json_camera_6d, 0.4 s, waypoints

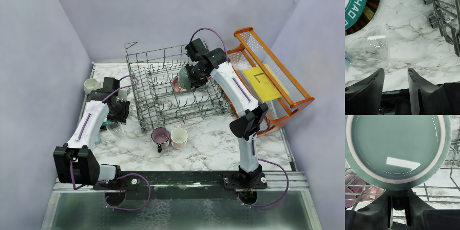R 96 -134 884, -18 7 98, 96 -21 19, 15. L -242 28 895, 5 20 98, 99 12 -8, 35. Camera 948, 1 -49 -87
{"right": {"position": [0.096, -0.134, 0.884], "rotation": [-0.222, -0.974, 0.033, 0.958, -0.212, 0.192], "gripper": 0.015}, "left": {"position": [-0.242, 0.028, 0.895], "rotation": [0.135, -0.971, 0.196, 0.989, 0.121, -0.080], "gripper": 0.035}}

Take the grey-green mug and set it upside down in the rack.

{"right": {"position": [0.114, -0.122, 0.898], "rotation": [-0.268, -0.962, 0.057, 0.958, -0.260, 0.120], "gripper": 0.000}, "left": {"position": [-0.254, 0.025, 0.897], "rotation": [0.156, -0.969, 0.190, 0.988, 0.157, -0.013], "gripper": 0.036}}
